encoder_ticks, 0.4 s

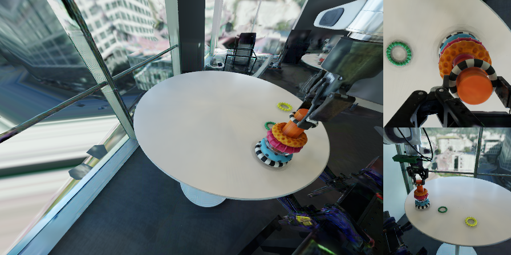R joints 13 -15 2 -148 1 133 -16, 409 110 178, -1 0 -100, -52 86 0, 61. Camera 346 470 378, 60 -34 -72, -48 -88 1
2198,1881,2068,368,2062,3558,1867,61

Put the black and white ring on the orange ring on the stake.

2198,1916,2069,366,2061,3590,1869,22
